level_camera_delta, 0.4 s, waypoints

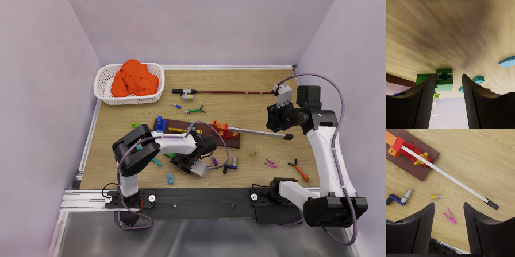R 321 722 435, -27 77 58, 90 -1 43, 43. L -75 919 359, -25 96 11, -48 -3 -88, 40. Camera 938, 0 87 49, 100 -1 0

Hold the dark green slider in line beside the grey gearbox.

R500500500500500500501 L504506504501501497501
